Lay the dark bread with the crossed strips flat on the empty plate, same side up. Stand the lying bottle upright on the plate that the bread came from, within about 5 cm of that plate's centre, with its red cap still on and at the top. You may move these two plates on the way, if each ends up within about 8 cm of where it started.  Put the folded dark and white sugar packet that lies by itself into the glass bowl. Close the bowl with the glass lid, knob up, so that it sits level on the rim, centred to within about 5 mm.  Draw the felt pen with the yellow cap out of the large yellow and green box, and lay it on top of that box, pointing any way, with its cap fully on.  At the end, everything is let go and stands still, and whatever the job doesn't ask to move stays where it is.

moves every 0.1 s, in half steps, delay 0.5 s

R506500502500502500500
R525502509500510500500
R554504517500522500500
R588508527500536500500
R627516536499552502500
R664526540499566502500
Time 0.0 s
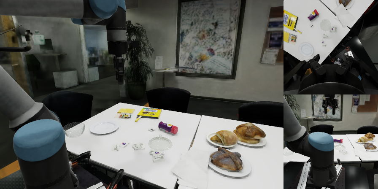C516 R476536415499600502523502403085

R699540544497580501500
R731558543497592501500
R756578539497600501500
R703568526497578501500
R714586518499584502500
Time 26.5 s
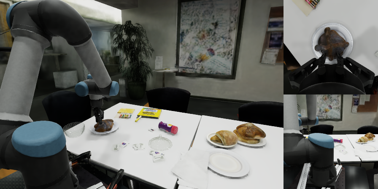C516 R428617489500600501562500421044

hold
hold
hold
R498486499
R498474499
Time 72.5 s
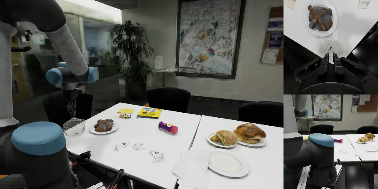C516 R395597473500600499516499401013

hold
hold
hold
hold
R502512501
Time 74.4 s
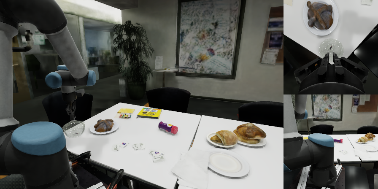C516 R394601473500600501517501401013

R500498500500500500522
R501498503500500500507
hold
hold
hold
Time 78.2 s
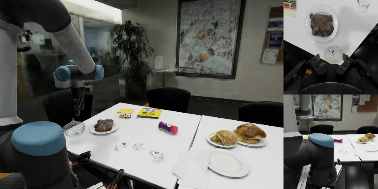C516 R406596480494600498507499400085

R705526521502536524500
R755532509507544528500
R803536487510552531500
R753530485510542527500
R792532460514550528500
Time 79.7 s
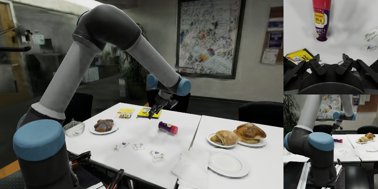C516 R517606484459588526444498417085

R533510480503506503500
R514508490
R506508496
R503508497
R501508498
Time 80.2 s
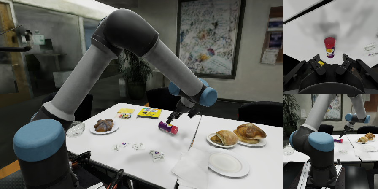C516 R543609472459583539431500427085

R501506498
hold
hold
hold
hold
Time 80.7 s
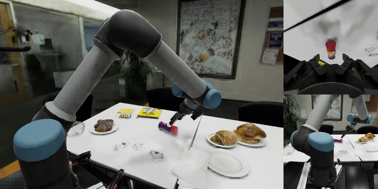C516 R545609471459582541430500429085

hold
R494508506500498500500
R490518511500496500500
R484526516
R483530517500494500500
R481534519
R481536519
R481534519
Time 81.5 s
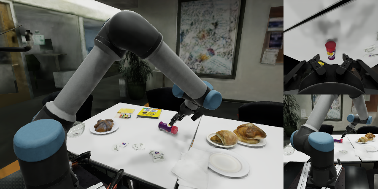C516 R545610470459582540430500429085

R479536518
R479538518
R480536516
R477538517
R477540517
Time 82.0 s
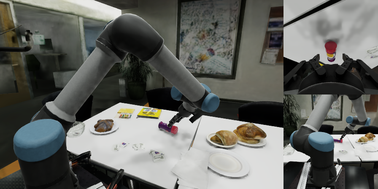C516 R543615473458582540432500427085

R478536515
R481530512
R483524511
R487516506500500500460
R490512505500500500460
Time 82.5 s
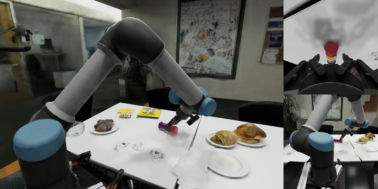C516 R541620475458582539432500427085

R493508502499500502460
R495506502
R496504501499500502460
R496502501500500500460
R496502501498500499460
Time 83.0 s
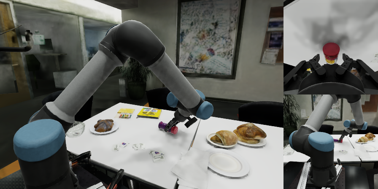C516 R539624477458582539432500427085

R497502501498500499460
R497502501498500499460
hold
hold
hold
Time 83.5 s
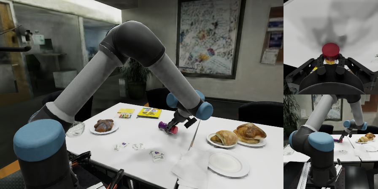C516 R538624477458582539432500427047

hold
R499488497
R499476497
R499466497
R504458495489500490490
R507452492481502481490
R510450489470504470490
R513450488464506464490
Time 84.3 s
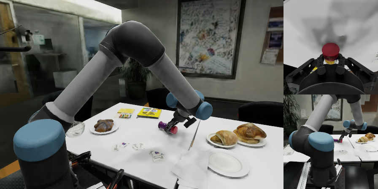C516 R538624478458582539432500427047

R513450486459506458490
R516450484458508456490
R516450484456508455490
R517448483456508455490
R517448483454508454490
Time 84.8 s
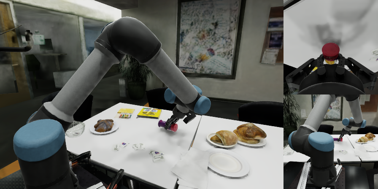C516 R538620477463587533431498427047

R519448483454506454490
R518446485455506453490
R520444486457506453490
R520444486457506453490
R520442486457506453490
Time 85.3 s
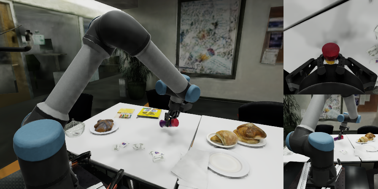C516 R540614474483598513428497430047

R517442487457506453490
R517442487455508453490
R514452490466506465490
R511466493477504475490
R508478496488502485490
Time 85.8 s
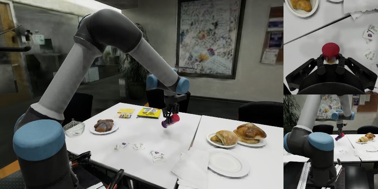C516 R542609472506599489426497433047

R504486499494500492490
R504492499
R504494501
R504494501
R504496501
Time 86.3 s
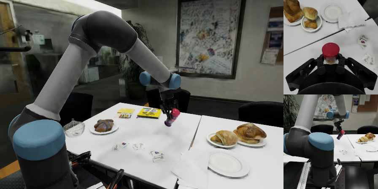C516 R544602470525592469423499436047

hold
hold
hold
hold
hold
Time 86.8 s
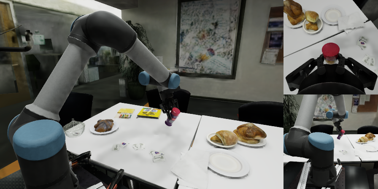C516 R544601470527590467423500436047

R517500483496504499490
R560498436487514493490
R621496371474526484490
R680492294460540475490
R655494317463534479490
R678486270454542475490
R629488325464530481490
R645480284457536478490
R648474259453536477490
R615478303462530482490
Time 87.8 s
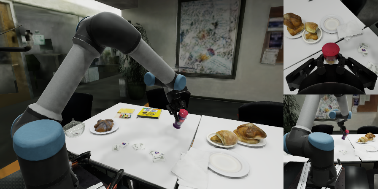C516 R557600457529586457418499443047

R607476304461528484490
R580482344468522489490
R553488389477516492490
R533494429485510495490
R518498462492506497490
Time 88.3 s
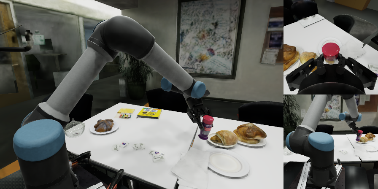C516 R580597426528571435409499460047

R507502479
R503502491
R500504494
R499504496
hold
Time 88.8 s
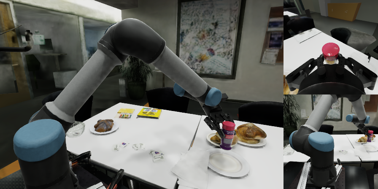C516 R591594404525558423405500470047

hold
hold
hold
hold
R499512502
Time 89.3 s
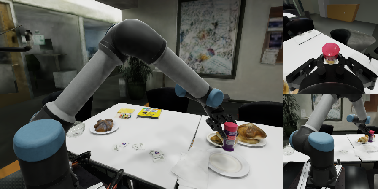C516 R592594402524557422404500471047

R499524502
R499536502
R499542502
R499546502
R499548502
R499548502
R499546502
R499546502
R499546502
R499544502
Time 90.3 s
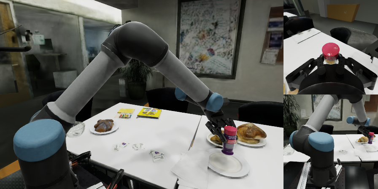C516 R592599402524557422404500471047

R497536501
R497530501
R497520501
R499512502
R499508502
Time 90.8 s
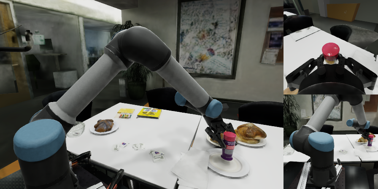C516 R592606402524557422404500471047

R499504502
R499502502500500500538
R499502502500500500538
R499500502500500500538
R499500502500500500538
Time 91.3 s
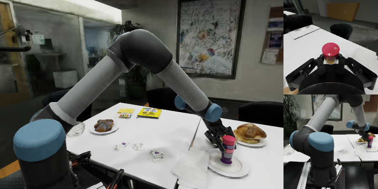C516 R592610402524557422404500471047

R499500502500500500534
R500500500500500500519
hold
hold
hold
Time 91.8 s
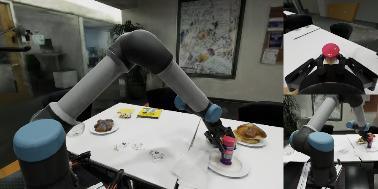C516 R592611402524557422404500471058

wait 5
R499492510
R495486520
R492478529
R490474535
R489468538
R490464541
R490462541
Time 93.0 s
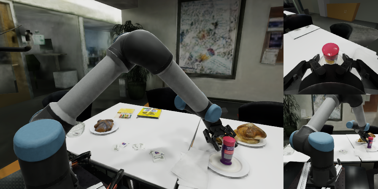C516 R592610403524557422404500471084

R493466533
R493466533
R492466535
R491462537
R491460539
